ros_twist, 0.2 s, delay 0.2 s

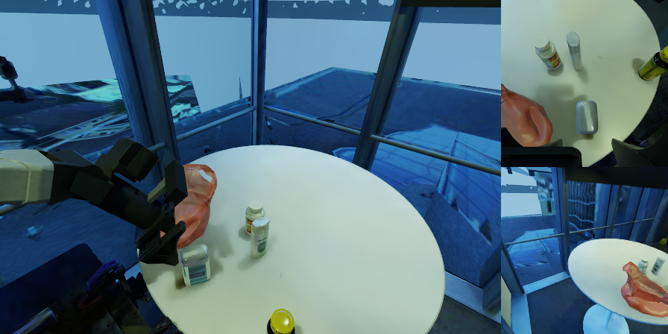R 314 -17 127, 55 -34 -76, -53 -85 0, 74. Camera 151 -358 553, 65 54 -54, 65 -76 4

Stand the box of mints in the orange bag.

twist: {linear: {x: 0.041, y: -0.025, z: -0.051}, angular: {x: 0.00, y: 0.02, z: 0.05}}
gripper: {position: 0.074}
